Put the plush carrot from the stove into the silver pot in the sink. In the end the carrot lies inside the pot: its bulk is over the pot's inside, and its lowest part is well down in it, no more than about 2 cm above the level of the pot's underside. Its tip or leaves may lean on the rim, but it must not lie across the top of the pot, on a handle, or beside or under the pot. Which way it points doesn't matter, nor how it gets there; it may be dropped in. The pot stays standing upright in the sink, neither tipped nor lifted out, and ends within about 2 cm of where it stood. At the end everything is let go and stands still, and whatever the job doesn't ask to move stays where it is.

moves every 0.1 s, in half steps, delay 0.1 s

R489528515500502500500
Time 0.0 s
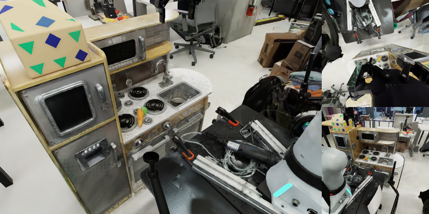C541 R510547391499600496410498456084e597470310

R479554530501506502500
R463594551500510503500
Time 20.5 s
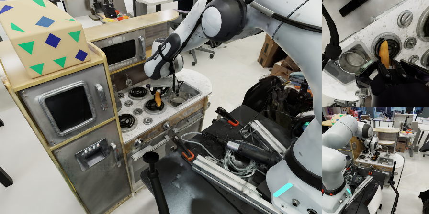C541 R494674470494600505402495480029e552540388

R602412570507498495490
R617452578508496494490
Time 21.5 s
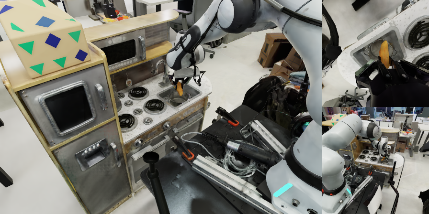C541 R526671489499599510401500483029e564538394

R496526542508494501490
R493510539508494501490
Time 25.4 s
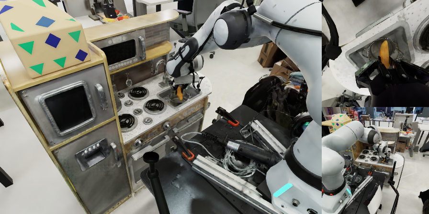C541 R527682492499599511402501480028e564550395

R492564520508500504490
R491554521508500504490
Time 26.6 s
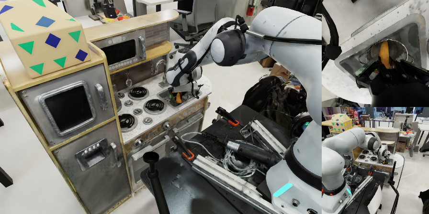C541 R526693493498599513402501480029e564562395

R499494506
R501494502
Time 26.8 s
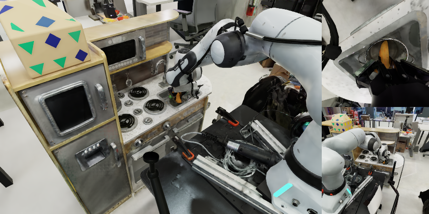C541 R526693493498599514402500480029e564563394

R502496499
R503498498
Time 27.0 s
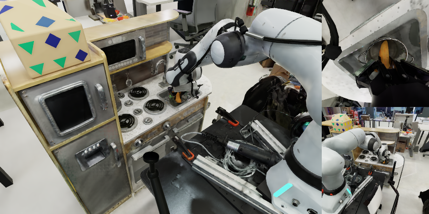C541 R525693494497599514402500480029e564563394

R502498496
R502498496
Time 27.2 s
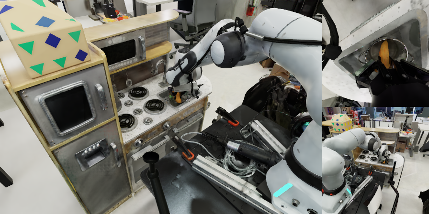C541 R526693494497599514402500480029e564563394

R501498494
R499498496
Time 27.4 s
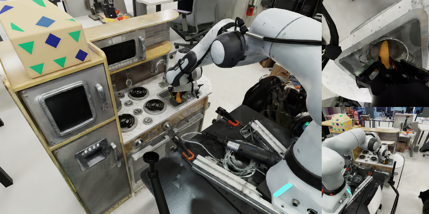C541 R526693494497599514402500480029e564563394

R499498496
R499498496
R499498496
R501498494
R501498494
R502498496
hold
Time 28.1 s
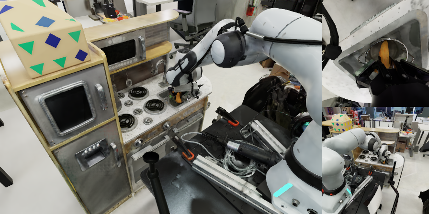C541 R526693494497599514402500480028e565563395

hold
hold
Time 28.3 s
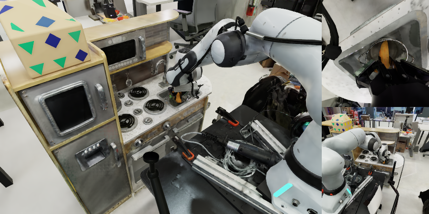C541 R526693494497599514402500480028e565563395

hold
R500498500500500500523
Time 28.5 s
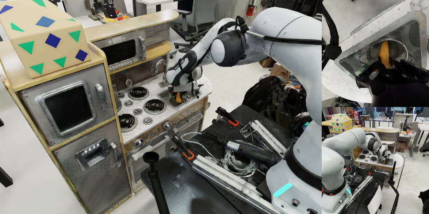C541 R526693493497599514402500480028e565563395

R500498500502500499523
R500498500502500499523
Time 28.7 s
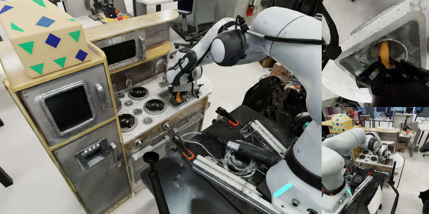C541 R526692493497599513402500480032e565562395

R498496501502500499516
R499474498502500499507
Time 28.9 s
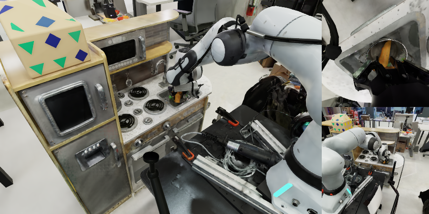C541 R526692493497599513402500480048e564562395

R501452494
R501418492
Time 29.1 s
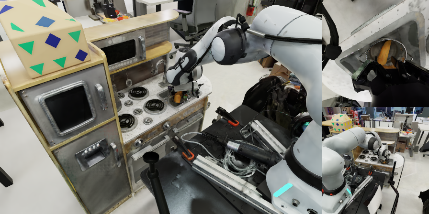C541 R526692493497599514402500480052e564561395

R502390486
R504378482498500497534
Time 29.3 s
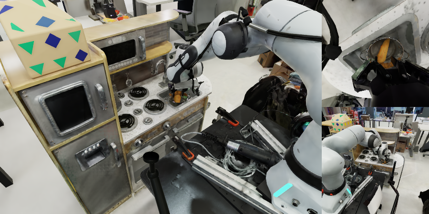C541 R525686494497599515402500480051e564555395

R505376479498500497534
R505392477498500497531
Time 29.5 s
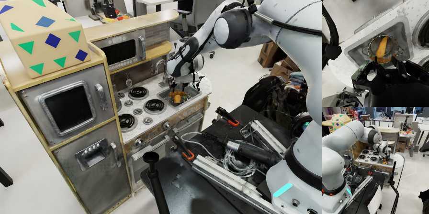C541 R525676494496599515402499480057e564546395

R507410475495500496523
R508444477495500496514
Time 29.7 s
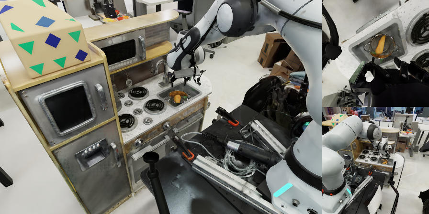C541 R525670494496599516402499480070e565540395

R508472480495500496506
R508494484
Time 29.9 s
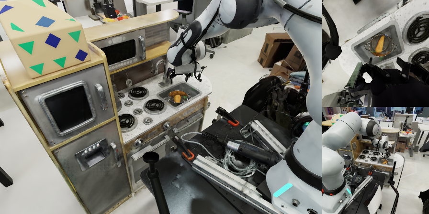C541 R525663493496599515402499480085e565534394

R506504488
R504504495
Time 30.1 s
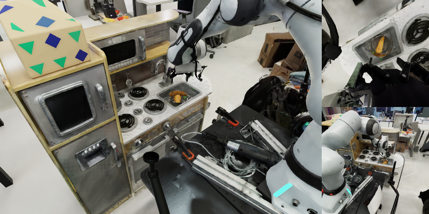C541 R526662492496599515402499480084e565532393

hold
hold
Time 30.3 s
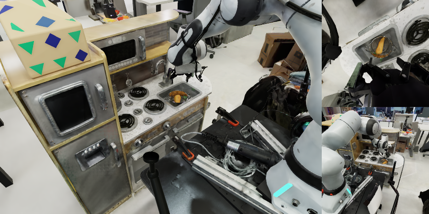C541 R526663491496599514402499480084e565532393

hold
R500498503
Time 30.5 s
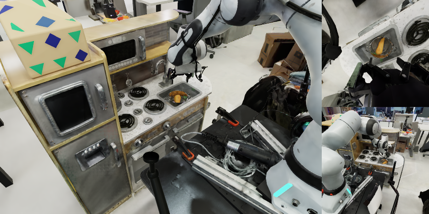C541 R526663491497599514402500480084e565532393

R499498506
R499500506
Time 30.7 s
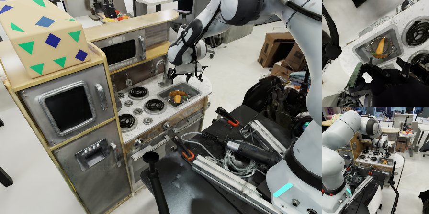C541 R526663491497599513402500480084e565532393

R499500506
hold
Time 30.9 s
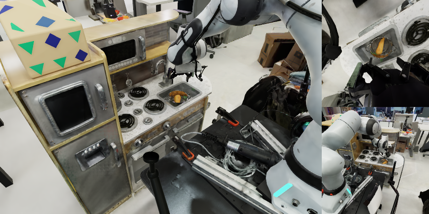C541 R526662491497599513402500480084e565532393

R500504503
R501504502
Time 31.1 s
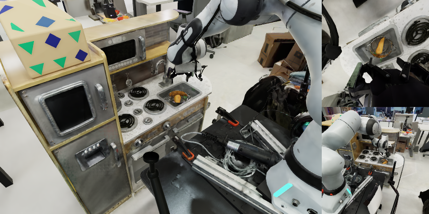C541 R526662491497599513402500480084e565532393

R501504502
R501504502
R501504502
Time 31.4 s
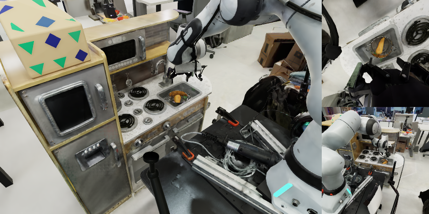C541 R526662491497599513402500479084e565532393

R501504502
R501504502
R498504501
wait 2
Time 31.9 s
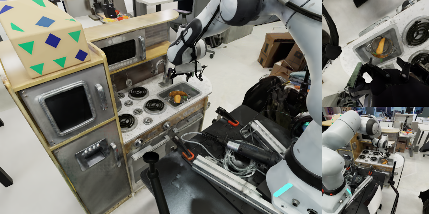C541 R526663491498599513402500479084e565532393

hold
hold
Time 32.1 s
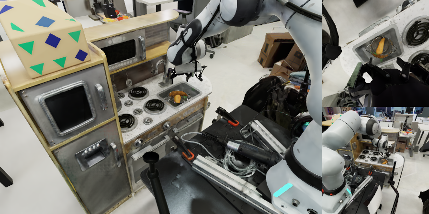C541 R526663491498599513402500479084e565532393

hold
hold
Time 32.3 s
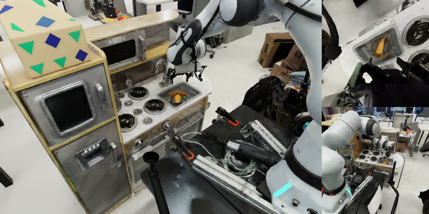C541 R526663491498599513402500479084e565532393

hold
hold
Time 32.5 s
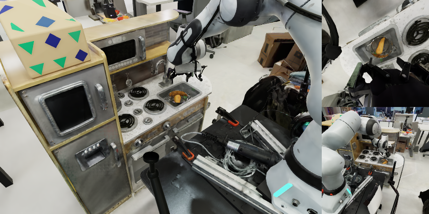C541 R526663491498599513402500479084e565532393

done
